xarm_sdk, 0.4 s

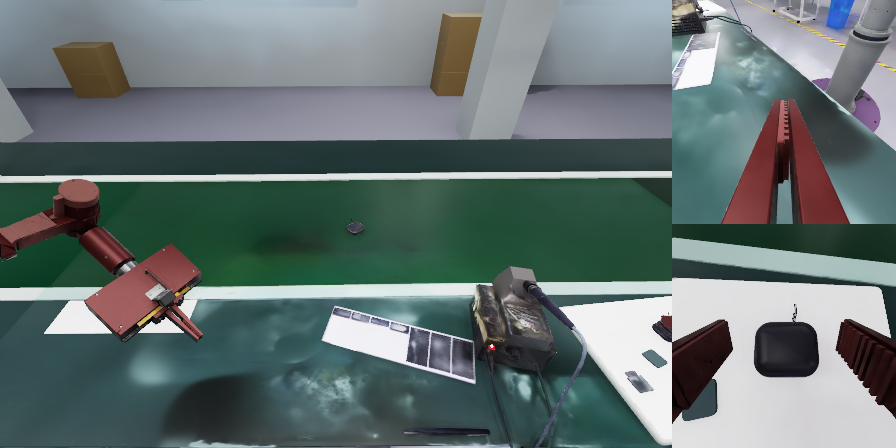R 635 -686 68, 63 12 -77, 18 -98 -1, 69. L 572 256 102, -46 -75 -47, -85 52 0, 0. Base. Camera 255 -1 611, 78 1 -63, 1 -100 0
right.set_servo_cartesian([635.2, -685.7, 68.4, -179.6, -39.9, 10.1])
right.set_gripper_position(637)
left.set_servo_cartesian([571.7, 256.4, 102.4, -179.8, -61.9, -121.5])
left.set_gripper_position(0)
base.move(0.0, 0.0, 0.0)

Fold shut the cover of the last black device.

right.set_servo_cartesian([624.7, -686.8, 138.7, -179.6, -39.9, 10.3])
right.set_gripper_position(634)
left.set_servo_cartesian([571.8, 256.3, 102.4, -179.8, -61.9, -121.6])
